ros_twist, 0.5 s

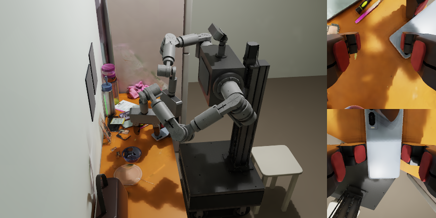R 307 5 13, 8 0 -100, 45 -89 4, 58. L 442 23 40, -6 -45 -89, -98 21 -4, 106. Camera 493 1561 1273, -8 -82 -56, -99 10 0

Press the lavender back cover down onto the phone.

right_twist: {linear: {x: 0.000, y: 0.000, z: 0.000}, angular: {x: 0.00, y: 0.00, z: 0.00}}
right_gripper: {position: 0.047}
left_twist: {linear: {x: 0.001, y: 0.000, z: -0.009}, angular: {x: 0.00, y: 0.00, z: 0.00}}
left_gripper: {position: 0.106}
